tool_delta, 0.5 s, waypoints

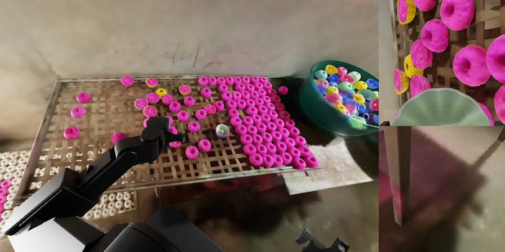R 595 698 -47, 61 51 61, 76 -18 -62, 99. L -25 547 321, 20 58 79, 5 80 -60, 63. Base. Camera 681, 11 85 51, 99 -13 0

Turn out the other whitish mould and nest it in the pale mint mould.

R500500500500500500500 L566509508495500435496 B500500500
